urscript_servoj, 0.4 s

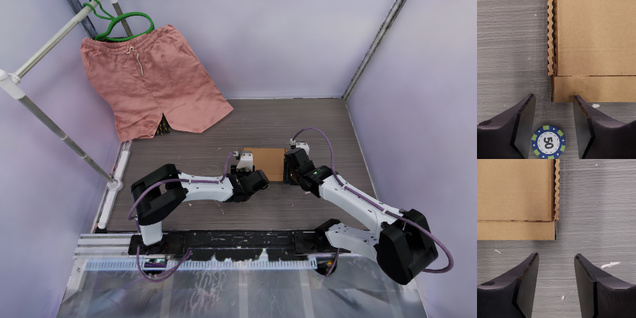R joints 29 66 35 -27 19 25, 242 -213 78, 60 -2 -80, -2 -100 1, 35. L joints -65 109 61 -14 -44 -51, 257 -16 37, 78 -2 -63, -3 -100 -1, 40. Camera -116 -7 855, 49 1 -87, -1 -100 -1
servoj([0.5104, 1.1442, 0.6147, -0.4745, 0.3237, 0.4385]) # right
rq_move(155) # right
servoj([-1.1383, 1.9068, 1.0718, -0.2412, -0.7738, -0.8954]) # left
rq_move(141) # left

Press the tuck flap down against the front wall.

rq_move(153) # right
servoj([-1.1368, 1.9193, 1.0761, -0.2388, -0.7777, -0.8993]) # left
rq_move(142) # left
